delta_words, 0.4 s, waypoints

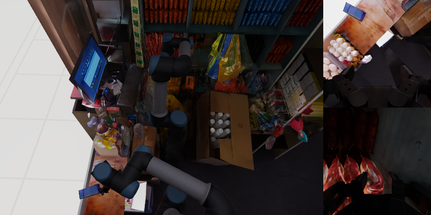R 150 1178 1367, 43 20 88, 89 -21 -40, 41. L -246 1147 214, -2 100 1, 70 1 71, 85. Camera 1805, 0 86 52, 100 0 0

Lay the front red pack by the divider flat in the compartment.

R left 1 down 17 away 3 tipnear 1 close 1 L right 0
